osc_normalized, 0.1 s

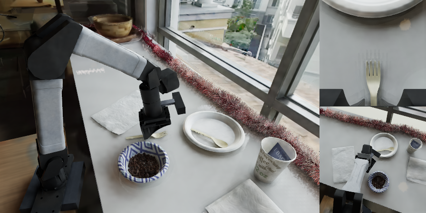R 274 137 16, 17 1 -99, -1 -100 -1, 28. Camera 230 -385 507, 14 80 -58, 99 -15 4

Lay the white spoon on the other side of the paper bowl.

[0.078, -0.005, 0.057, 0.006, 0.001, -0.088, 0.23]
